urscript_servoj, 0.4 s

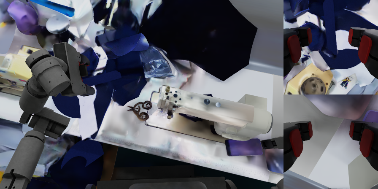R joints 48 8 122 117 -100 77 -159, 252 -593 30, 12 -13 -98, -20 97 -15, 106. L joints -154 -94 124 -101 -34 134 27, 537 272 160, 33 -8 -94, -94 -10 -32, 106. Camera 69 55 1126, 37 -2 -93, -3 -100 1
servoj([0.8447, 0.1313, 2.1228, 2.0438, -1.7493, 1.3360, -2.7693]) # right
rq_move(0) # right
servoj([-2.6794, -1.6415, 2.1623, -1.7663, -0.5991, 2.3327, 0.4749]) # left
rq_move(0) # left

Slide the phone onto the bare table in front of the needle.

servoj([0.8282, 0.3974, 2.0436, 2.1355, -1.7047, 1.2658, -2.4503]) # right
servoj([-2.6836, -1.6423, 2.1623, -1.7702, -0.5983, 2.3308, 0.4760]) # left
